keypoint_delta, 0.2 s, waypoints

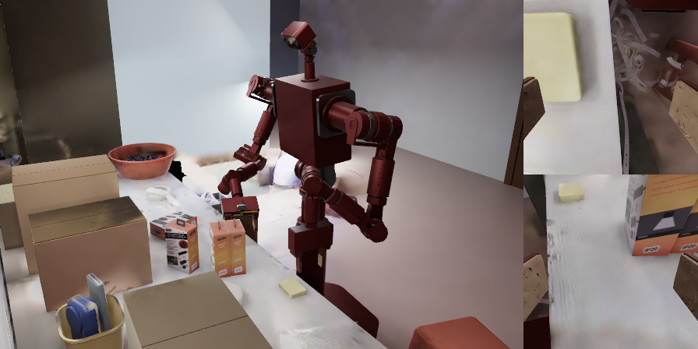R -67 809 1621, 18 42 -89, -98 0 -20, 74. L 157 807 1348, 0 100 0, 91 0 42, 74. Base. Head 0 41. Camera 889, 0 34 94, 100 0 0

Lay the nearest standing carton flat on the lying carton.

R500500500 L500500500499500500500500500 B510499501
